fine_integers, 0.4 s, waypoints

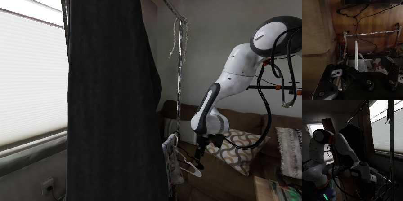R 425 -206 314, 7 3 -100, 2 100 3, 85. Camera 262 509 806, 59 -79 -17, -80 -60 -1
42485,-20576,31450,389,30716,407,8500

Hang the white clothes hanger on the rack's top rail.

42378,-22811,30050,242,30666,-70,8500
